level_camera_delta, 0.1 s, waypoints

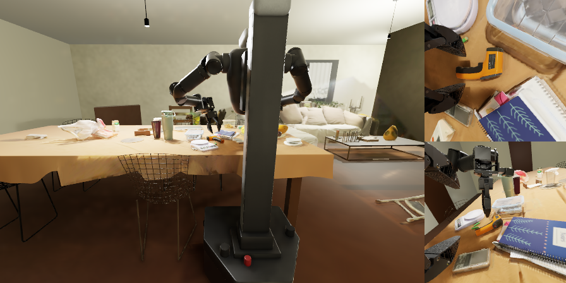R 234 157 1470, -87 45 -22, 48 87 -12, 92. L 27 275 1424, 25 95 -18, 86 -13 49, 56. Camera 355, 0 24 97, 100 0 0

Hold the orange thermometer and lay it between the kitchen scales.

R500500501500500500500 L515533495500501499501
